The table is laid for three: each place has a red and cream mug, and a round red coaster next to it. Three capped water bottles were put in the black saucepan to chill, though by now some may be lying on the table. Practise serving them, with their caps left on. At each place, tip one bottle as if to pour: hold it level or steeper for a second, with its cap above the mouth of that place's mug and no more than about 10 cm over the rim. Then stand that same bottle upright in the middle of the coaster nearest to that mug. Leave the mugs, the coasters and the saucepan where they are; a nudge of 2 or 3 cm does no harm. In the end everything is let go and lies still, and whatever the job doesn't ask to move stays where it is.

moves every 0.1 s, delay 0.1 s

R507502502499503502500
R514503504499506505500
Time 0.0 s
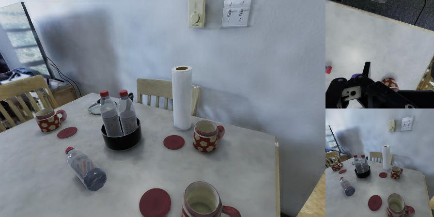C529 R347532336481597517406477526088e352452206

R534507510496516512500
R551511515494525518500
R567515520492533524500
R575517524491538528500
R579517529491540529500
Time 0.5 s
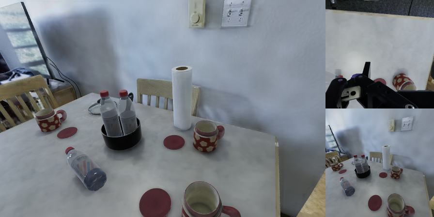C529 R362535338468593518420463548088e353449213

R581516533490540528500
R584517535490538527500
R585518536490537526500
R586518536489535526500
R587518536489534527500
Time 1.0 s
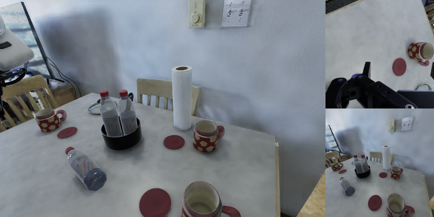C529 R392542346450580532469449580088e363441235

R587518536489533527500
R588519536490533527500
R588520536490533528500
R588520536490534528500
R588521536490535529500
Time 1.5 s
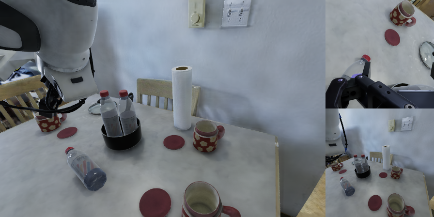C529 R423549356444566549523456587088e379443260

R587522536490536530500
R583523537490537531500
R581525538491537532500
R568526538492533528500
R557527538493528525500
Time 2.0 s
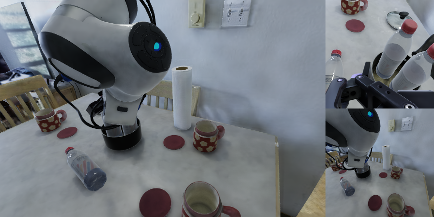C529 R453558368452554569573482565088e396453279

R536523533495518518500
R521518529497511512500
R511509520499506507500
R508501513500504504500
R507496507500503502500
